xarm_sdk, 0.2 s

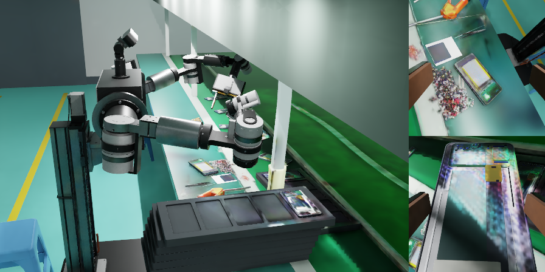R 537 -36 241, 47 65 -60, 57 -74 -35, 73. L 443 217 279, -42 -57 -71, -90 36 24, 74. Camera 84 -1769 878, 13 93 -34, 99 -14 0
right.set_servo_cartesian([536.7, -35.9, 241.2, -149.6, -45.9, 14.9])
right.set_gripper_position(836)
left.set_servo_cartesian([442.6, 217.1, 279.4, 161.0, -41.3, -98.8])
left.set_gripper_position(850)

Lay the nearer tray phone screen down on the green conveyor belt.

right.set_servo_cartesian([537.8, -31.0, 243.0, -147.8, -45.1, 12.6])
right.set_gripper_position(663)
left.set_servo_cartesian([442.6, 217.0, 279.5, 161.0, -41.4, -98.8])
